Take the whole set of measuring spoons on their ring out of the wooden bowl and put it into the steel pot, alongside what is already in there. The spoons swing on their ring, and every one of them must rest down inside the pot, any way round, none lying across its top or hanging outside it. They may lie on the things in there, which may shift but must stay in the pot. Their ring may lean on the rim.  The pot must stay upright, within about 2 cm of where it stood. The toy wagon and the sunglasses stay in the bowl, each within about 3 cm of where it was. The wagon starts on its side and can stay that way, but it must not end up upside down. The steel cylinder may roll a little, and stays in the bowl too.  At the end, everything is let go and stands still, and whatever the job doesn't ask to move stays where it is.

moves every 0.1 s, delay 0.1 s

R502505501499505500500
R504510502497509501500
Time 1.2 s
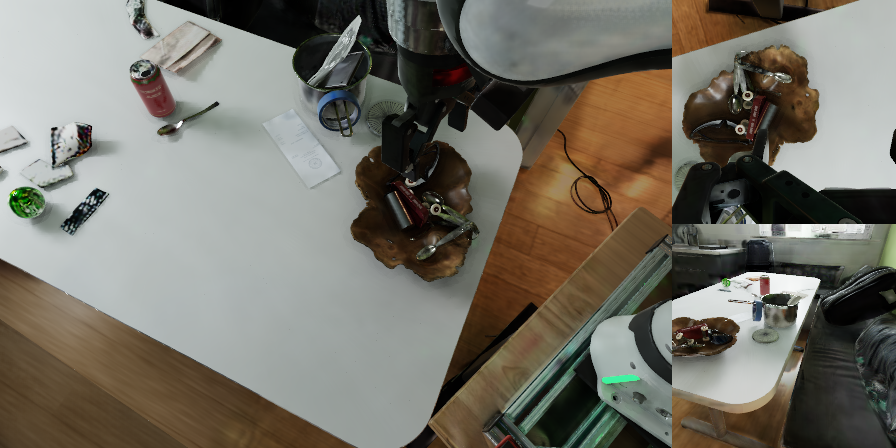C563 R528611325515599492433504426088e621523272

R509521504495519501492
R511529506492527502492
R515539508490536503488
R517545509489542504494
R518548509488546504488
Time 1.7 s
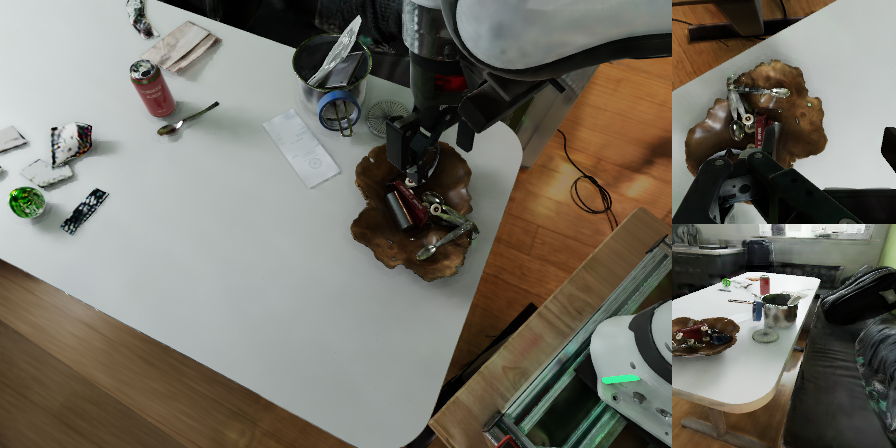C563 R532620327511598481416499446076e620523273

R519549509488547504493
R520549509488548503488
R520548509488548503493
R520549509488548503488
R520549509487548503493
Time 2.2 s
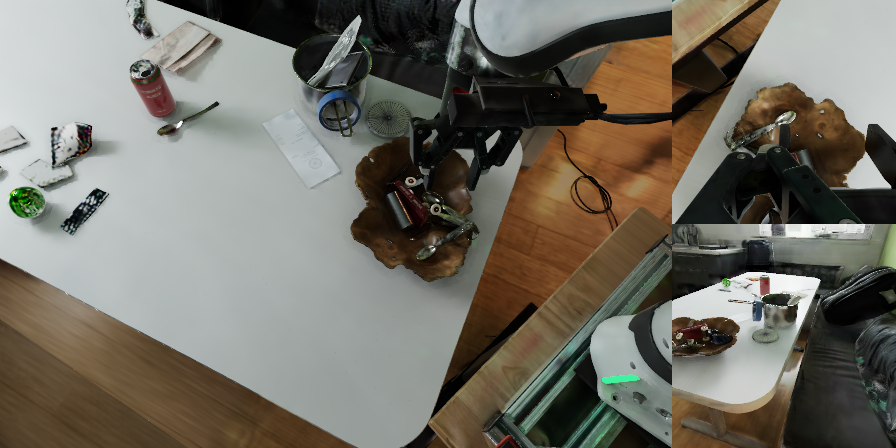C563 R539638331491593465400491502058e619523276

R520552509487548502488
R521554510487548502493
R522559512487548502488
R523563512487547501493
R523562512489541501491
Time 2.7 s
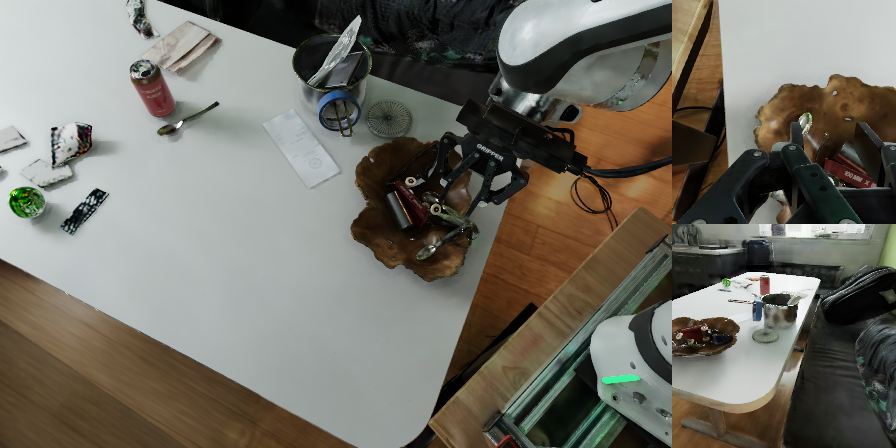C563 R546658334465586463419492558040e616523282

R522561512491534500500
R517553511494523500500
R514546511496515500500
R509535510498508500500
R504525511499504501500
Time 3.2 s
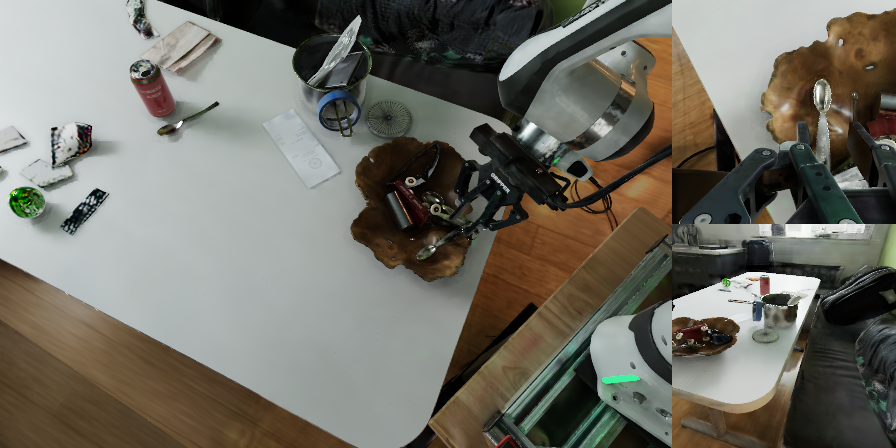C563 R553678335453583469445500584034e607525296

R500514511
R499507511
R499503511
R499501510502502502500
R499500510502502502500
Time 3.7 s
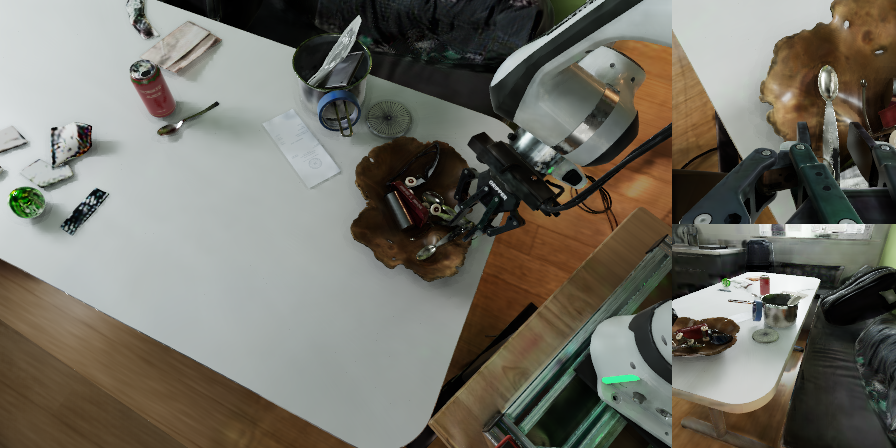C563 R554683336453582468447502585034e603527302

R500500508
R501500505
R500501502
hold
hold
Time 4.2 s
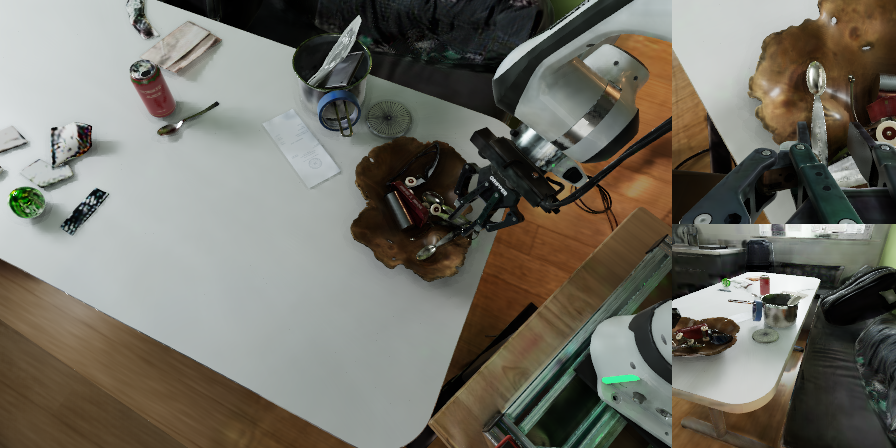C563 R554683338451582471448499585034e603527303

hold
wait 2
R498505498
R497510498
R495515497
R495519496
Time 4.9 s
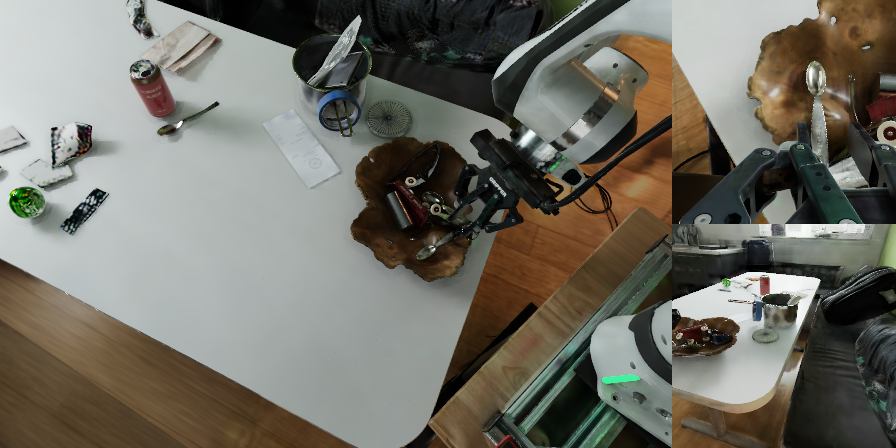C563 R553684338450582471449499586034e602528304

R494519496
R494518497
R495514498
R496511498
R497507499
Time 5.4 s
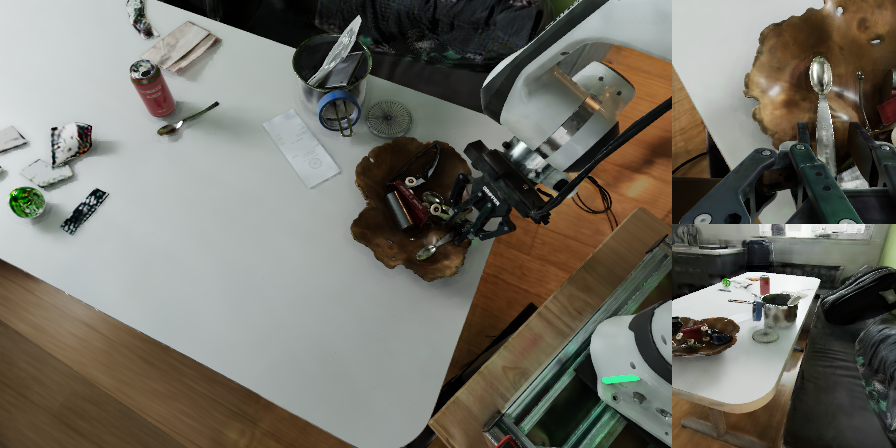C563 R552690337450581470449499586034e598530309

R497504499
R498502499
R498501499
R498501498
R498501498
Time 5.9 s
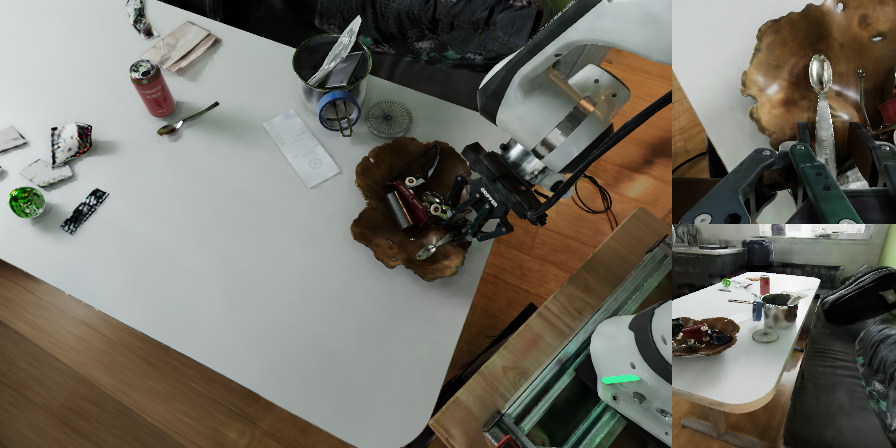C563 R552691338450582470448499586034e597531310

R499501498
hold
hold
hold
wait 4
R501500499500501499466
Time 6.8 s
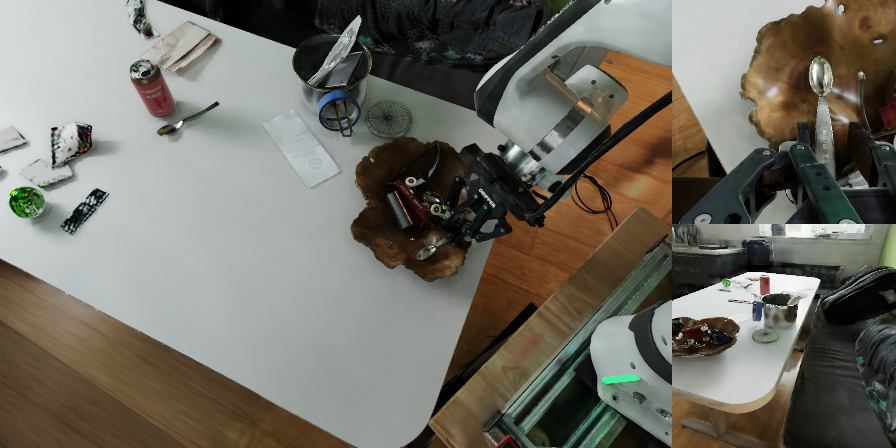C563 R551691337451582471448499585034e596531310

R501500499500501499466
R501500499500501499470
R501500499499501499481
R501499498499500500488
R501499498499500500488
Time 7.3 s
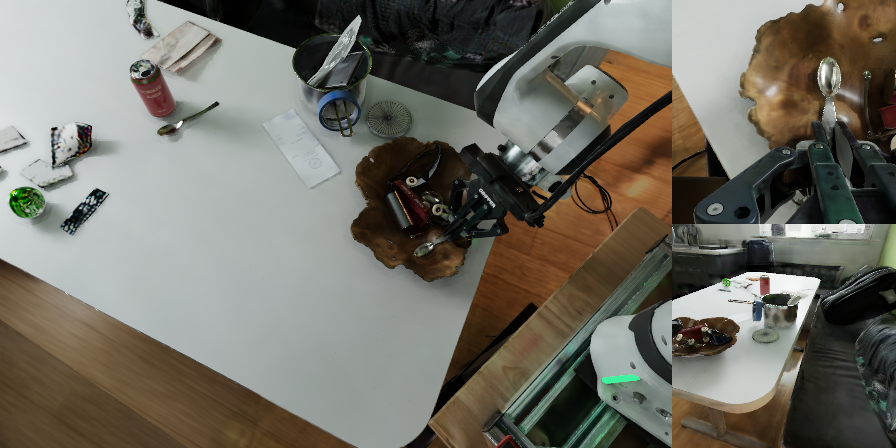C563 R551691337451582471448499586013e596531310

R501499498499500500488
hold
hold
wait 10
R504497497499500499490
R506495495498500497490
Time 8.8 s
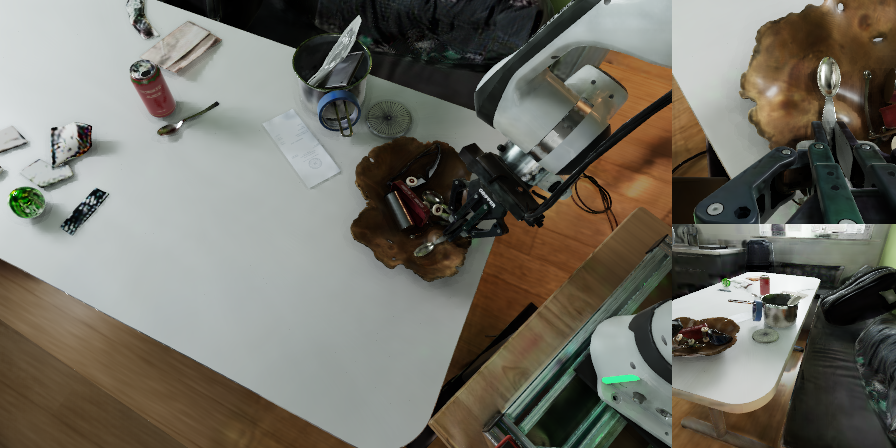C563 R551691337451582471449500586013e596531310

R510494493498500496490
R512492493498500495490
R513491493498500495490
R514489494498500495490
R517486494499501496490
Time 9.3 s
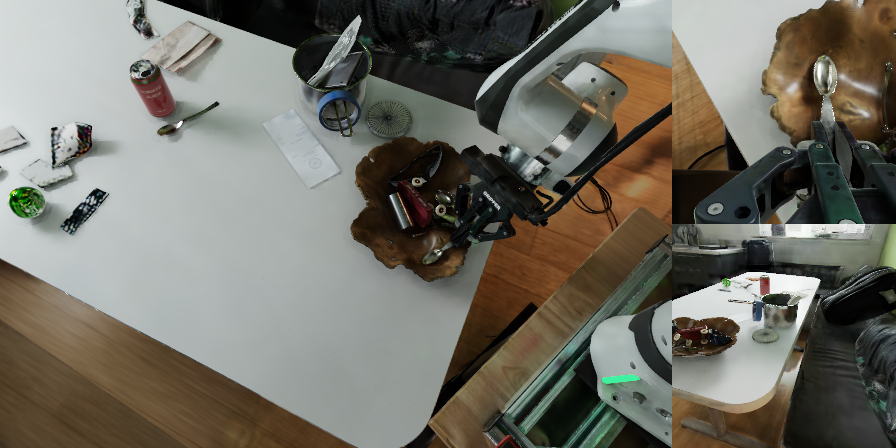C563 R555690334456583466448507585013e598530308

R519484493499501496490
R522481490
R523478488
R522468488501500500490
R521458488502500501490
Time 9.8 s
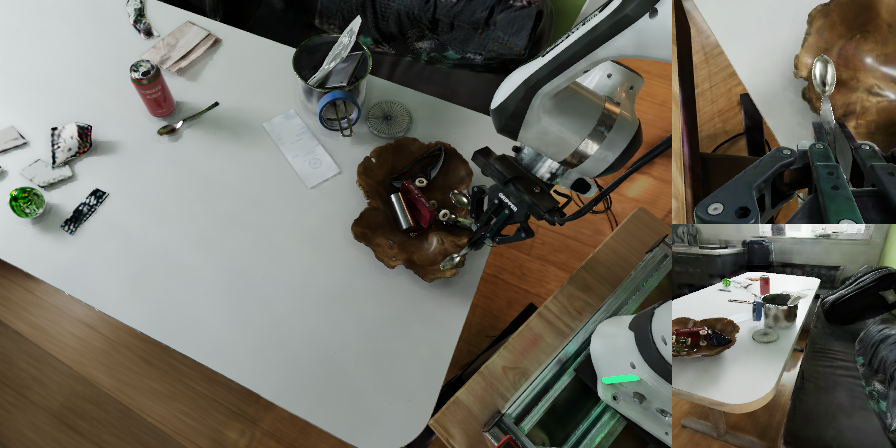C563 R562687330462585464448512584013e603527302

R515443493505498502490
R509431497508497503490
R499423506511495504490
R493420512514494504490
R481428529517492503490
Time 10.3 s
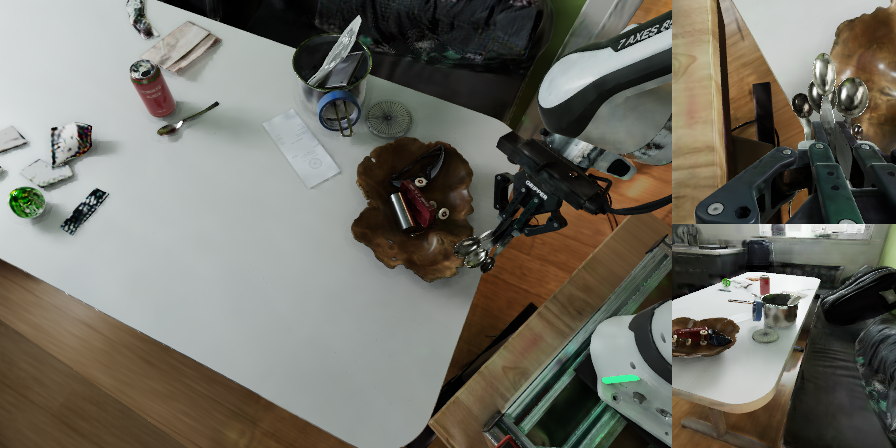C563 R567670328466587465443510581013e618523282

R471438542518490503490
R460453556518488502490
R452465566517486501490
R446474574516486500490
R442481579516485500490
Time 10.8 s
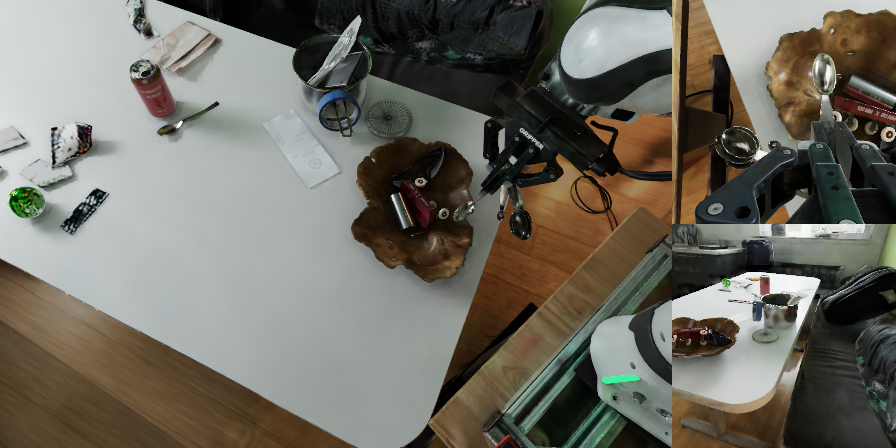C563 R558652343468593481433492573013e624524268

R439485581516484500490
R438487582516483500490
R437487583516482500490
R437487583516482500490
R436488584516483500490
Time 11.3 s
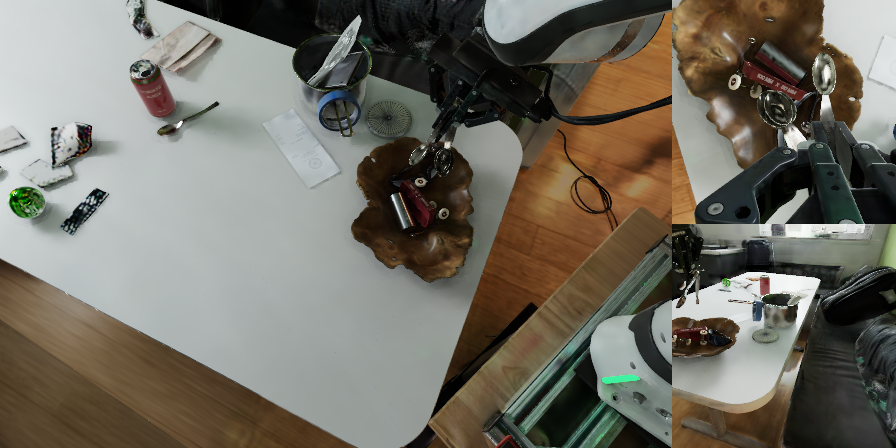C563 R539646368473596496421480558013e613523284

R436489584516483501490
R435491584515483501490
R435493584515483501490
R434496585515484501490
R434499585515484501490
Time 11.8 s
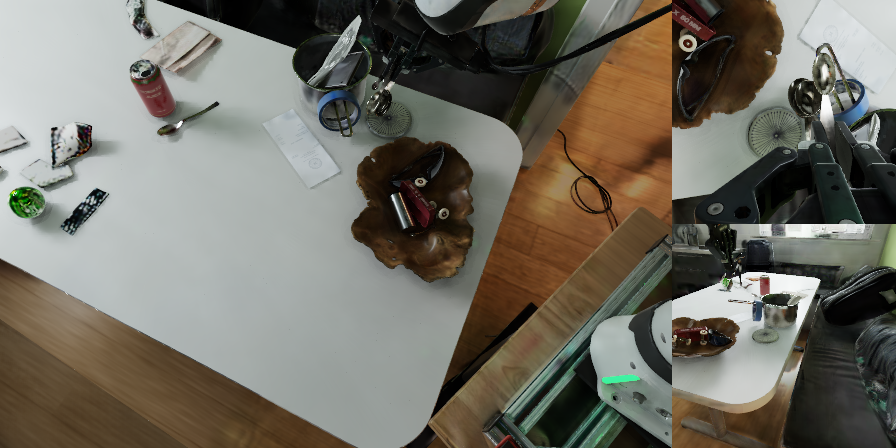C563 R520642394474596510412472539013e601528302

R435502584514485501490
R436504584514485501490
R440505579513486501490
R445506574512487500490
R452505564510489500490
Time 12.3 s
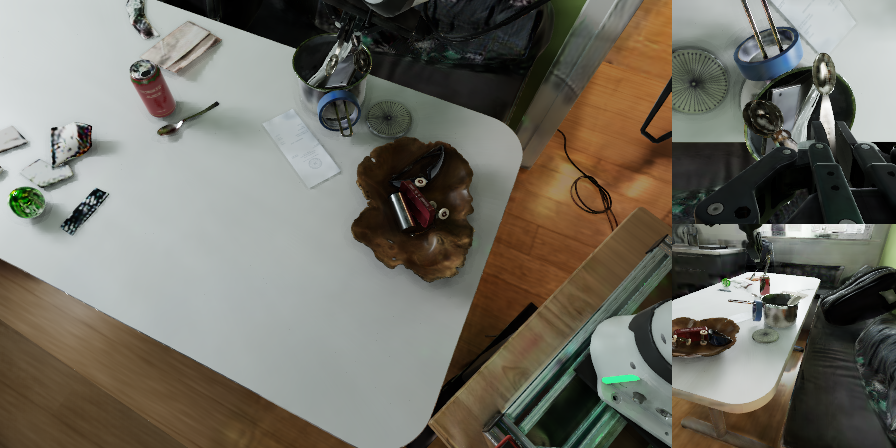C563 R501644418472594520408468521013e589539319

R458504556509491501490
R467502544507492501490
R474499534506493500490
R482497524504494500490
R486494517503495500490
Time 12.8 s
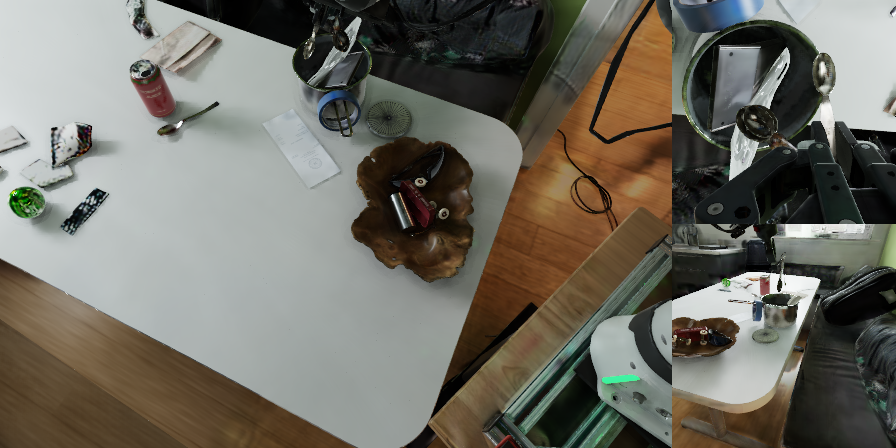C563 R491647432471592526407467513013e581549329

R490494512502496500490
R492493510502496500490
R494494508502496500490
R494494507502496499490
R495496506501497499490
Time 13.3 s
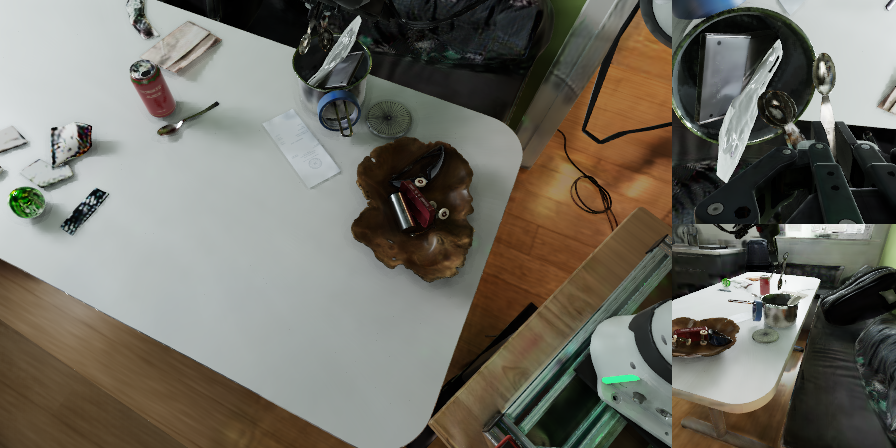C563 R489646434470592527407466511013e580551330

R496498504
R497499502
hold
hold
hold
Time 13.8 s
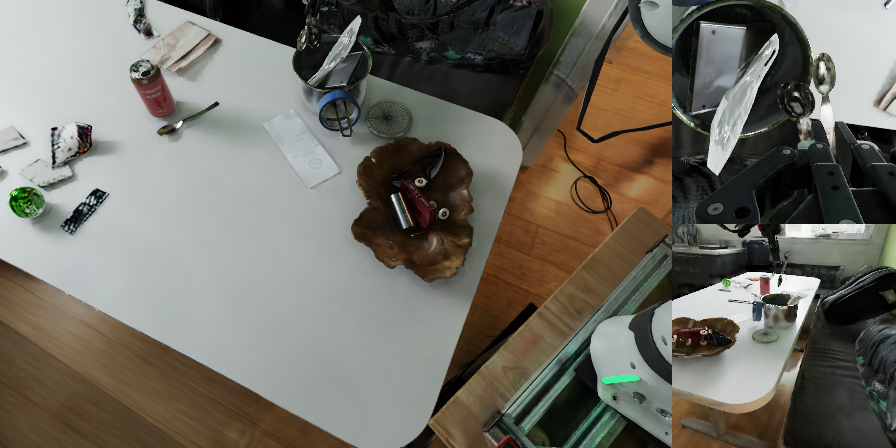C563 R488646436470592527406467508013e579552331

hold
hold
hold
hold
hold
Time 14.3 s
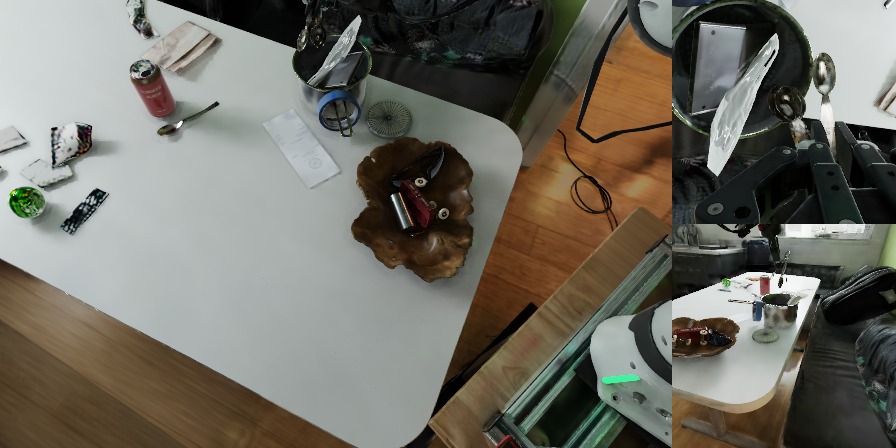C563 R488646436470592527406467509013e579553331

hold
hold
hold
hold
hold
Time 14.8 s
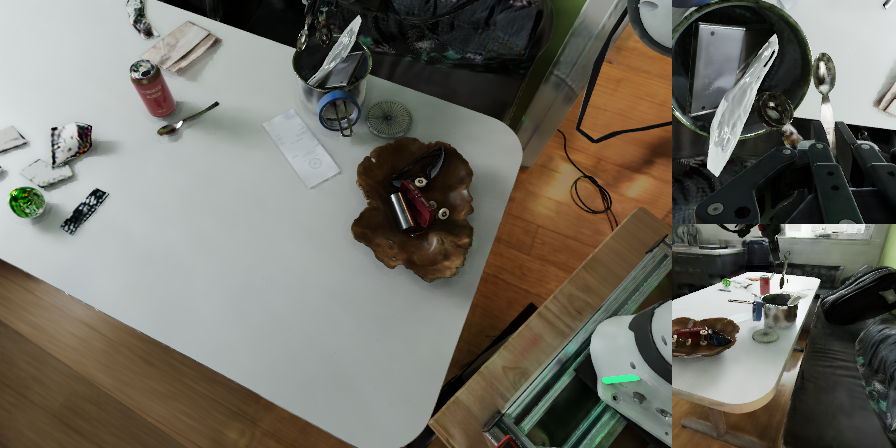C563 R488646436470592527406467509013e579553331

hold
hold
hold
hold
hold
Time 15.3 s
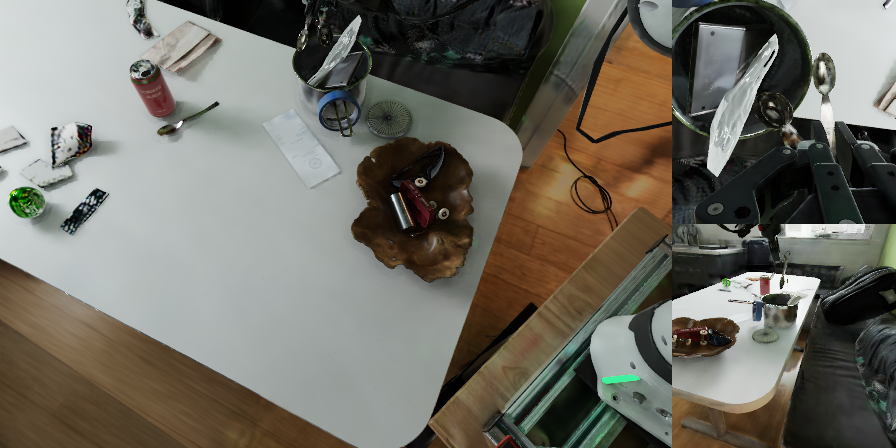C563 R488646436470592527406467509013e579553331

hold
hold
hold
hold
hold
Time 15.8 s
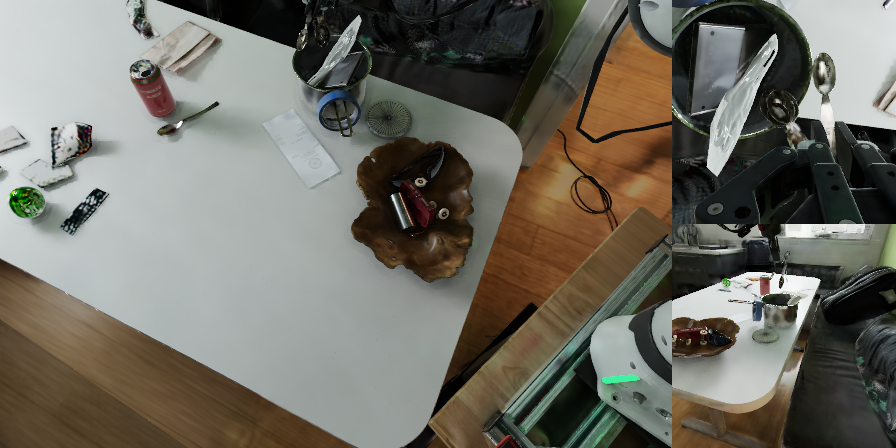C563 R488645436470592527406467509013e579552331

hold
hold
hold
hold
hold
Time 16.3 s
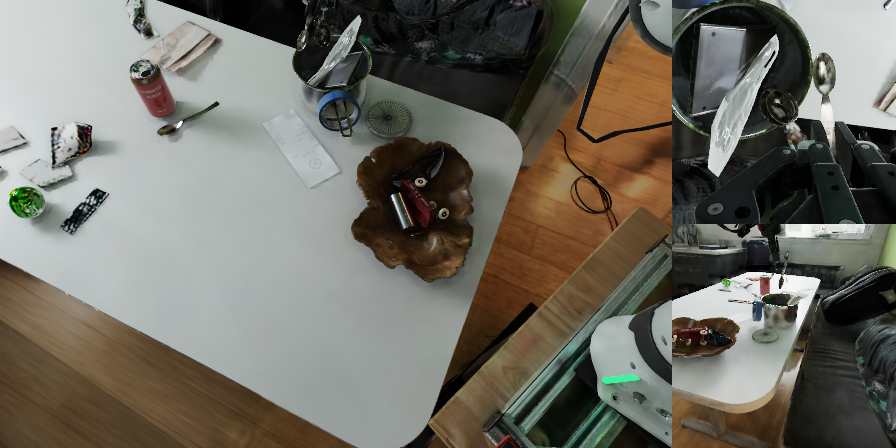C563 R488646435470592527406467509013e579552331

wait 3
R501504506
R503509511
R504519514500500501490
R503529516499500502490
R500537515
R496540514498500503490
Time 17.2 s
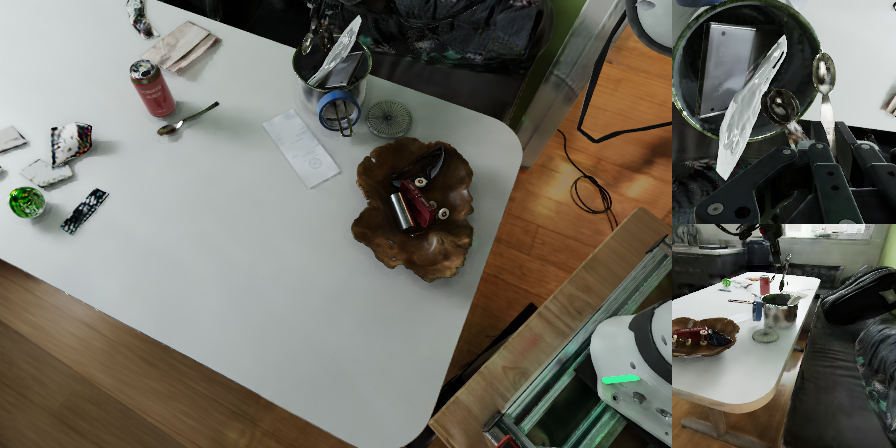C563 R490649436471592525406468509013e579554332

R493539513496500505490
R491536514494500507490
R492531517491500510490
R493528519489500511490
R494526519487500512490
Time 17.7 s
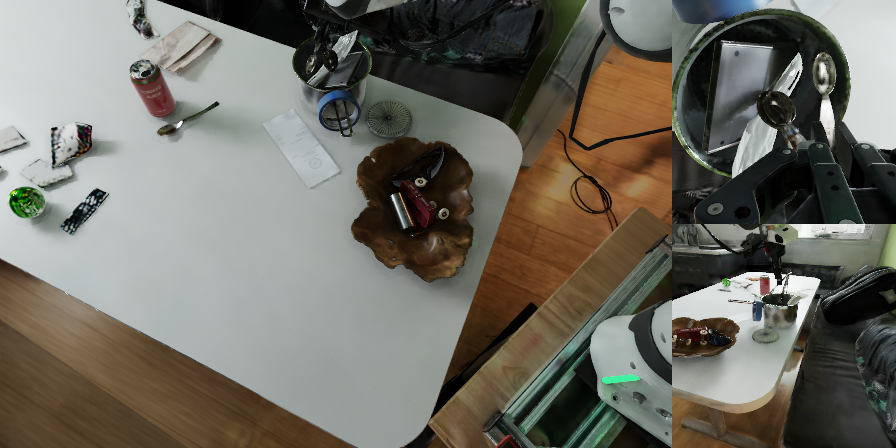C563 R491662437467593518407464512013e579560338

R496529517486499511490
R496533514486499510490
R497539511486499509490
R498543507486499508490
R499548504486499507490
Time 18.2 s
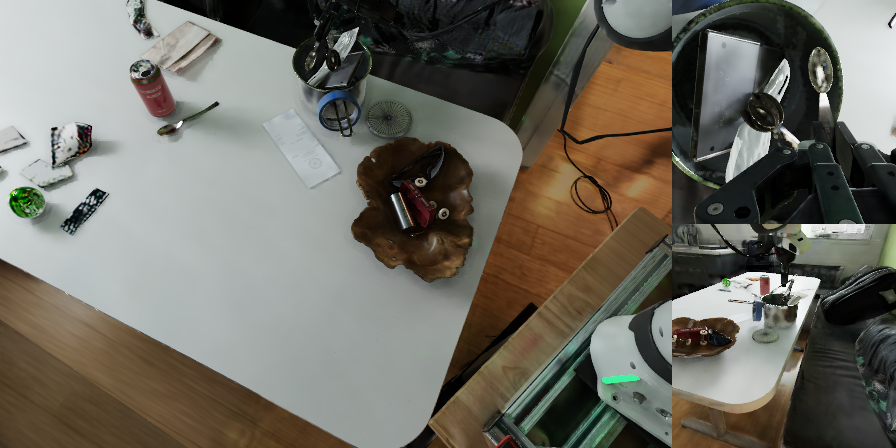C563 R491664441455589505412455517013e584567345

R501552501486499506490
R502556498486499506490
R503555497487499504490
R501544501490500504490
R498527506494501504490
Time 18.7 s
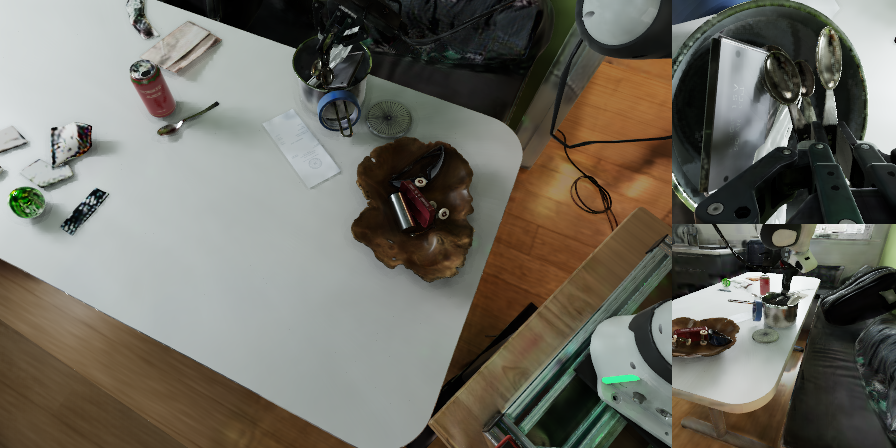C563 R492674440450586492415453522013e585576351

R498519506497501503490
R498517505
R499517505
R499517505
R499517506
R499517506
R499517506
R499510506499502500490
R498503507500503499490
R498496507502504496490
R497489508504505494490
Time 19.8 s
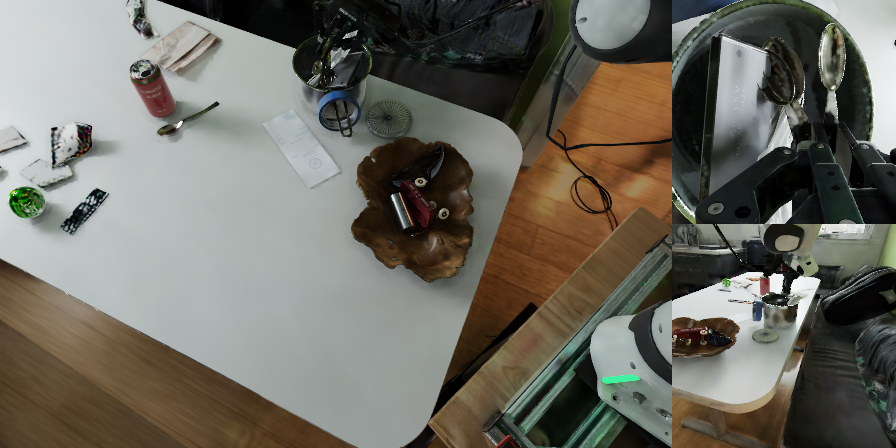C563 R491675440449585490415452522012e585579351

R499487510509509488490
R502488511513512483490
R505492509515514479490
R506495506516515478490
R508496506516515478490
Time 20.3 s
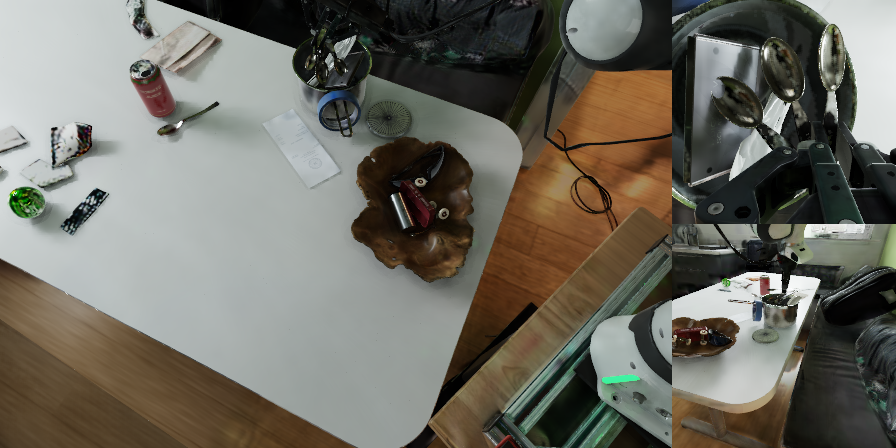C563 R489670442461592503411461524012e579575346

R509497507517515479490
R510498507516514482490
R509498507515513484490
R507499507510509489490
R506500507507506494490
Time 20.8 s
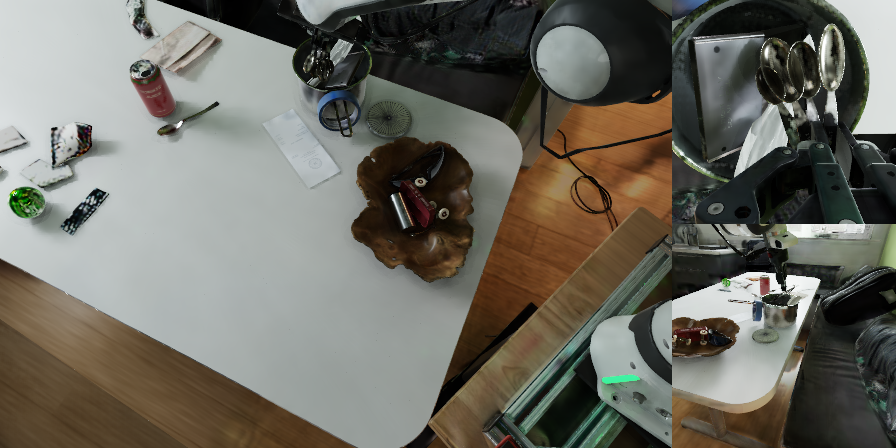C563 R490669442485596523407478531012e570571338

R506501507504504497490
R506502507503503498490
R505502506503503499490
R502502504503503499490
R501502502502502499490
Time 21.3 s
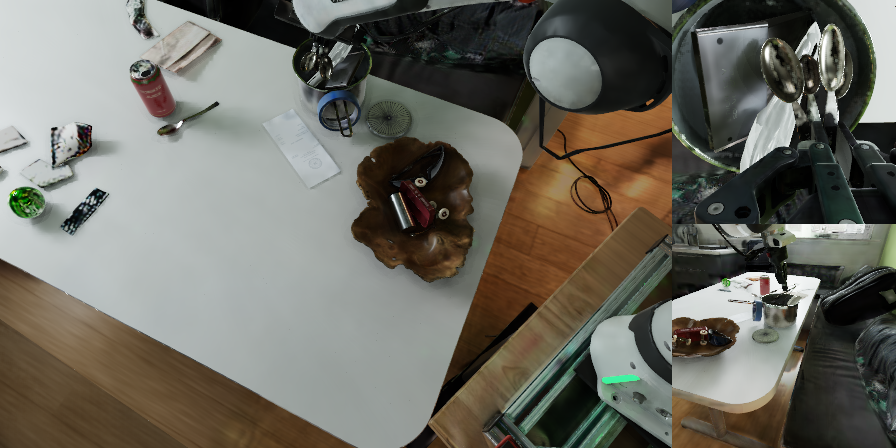C563 R491669443489596527408480533012e568570336

R499502501
R498501501
R498501501
R498501500
R499501500
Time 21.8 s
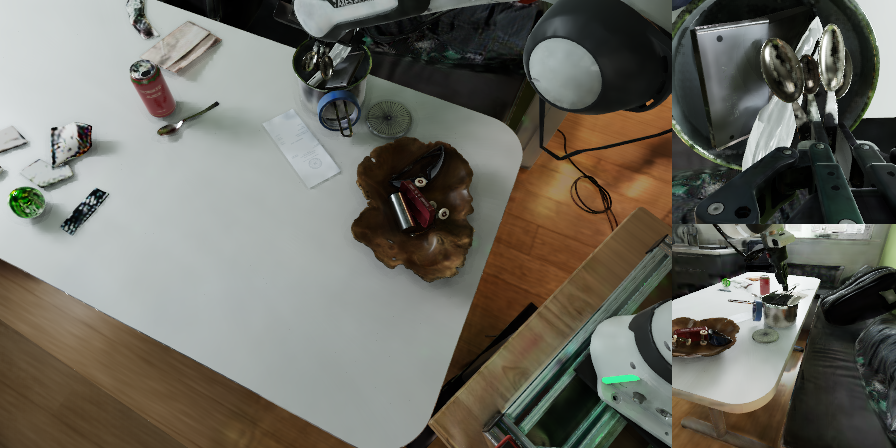C563 R491669444490595528408481534012e568571336

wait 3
R498504501
R498507501499501501490
R498508501
R497509502498501502490
R496510502498502502490
R495508503497502502490
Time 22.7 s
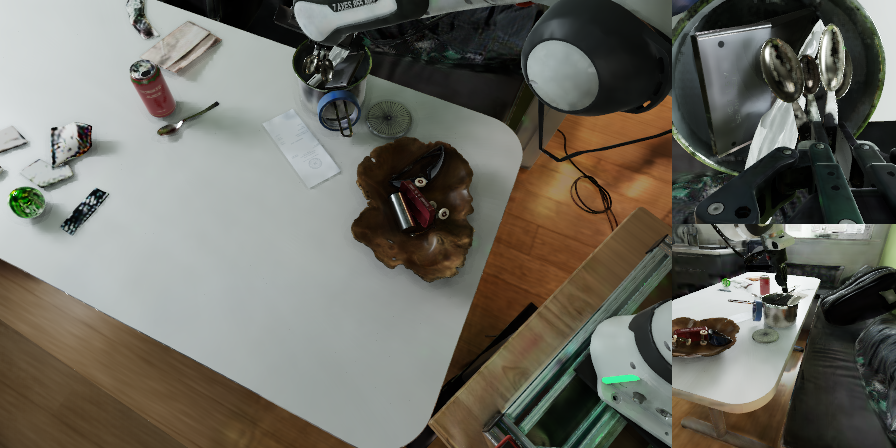C563 R492671443491596528408481534012e568571336

R495509504496502503490
R495511504495502504490
R496512504494502504490
R496514503493503504490
R500500500500500500490
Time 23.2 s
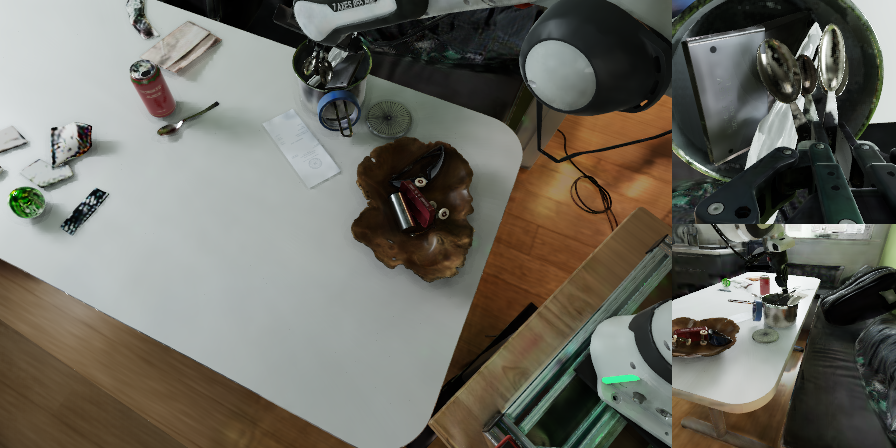C563 R491672444489596527409480537012e568572337

R500500500500500500490
hold
hold
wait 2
R499502501497501506490
R497503502495502512490
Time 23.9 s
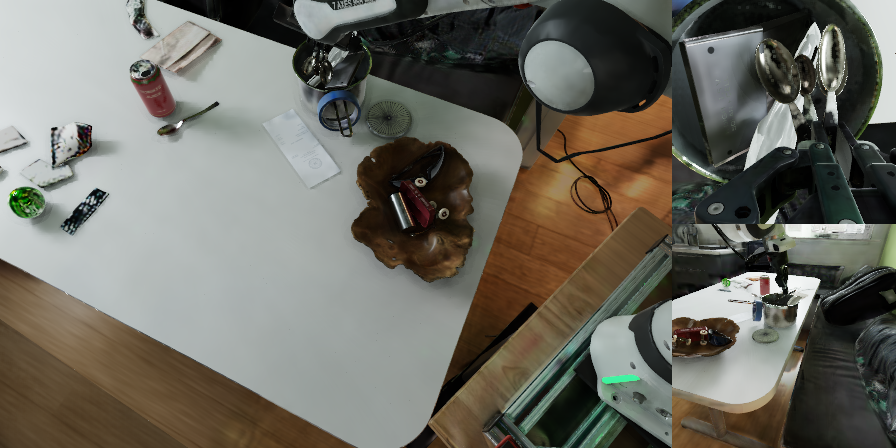C563 R491672444489596526410479537012e568573338

R496505502492503517490
R495508502490502520490
R496510500490500519490
R495512498490499516490
R493512496492498513490
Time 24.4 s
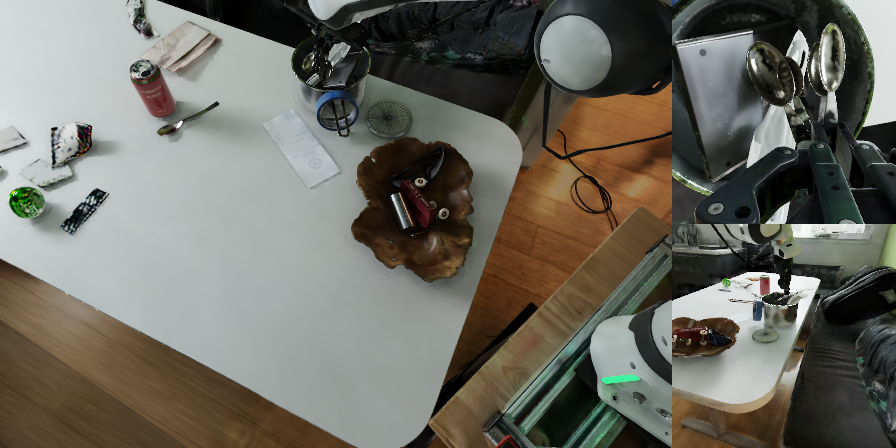C563 R491673446474595519416468544012e573573342

R492514496492498512490
R491516495492497511490
R491517495493497511490
R491518496492497511490
R491518498492498511490
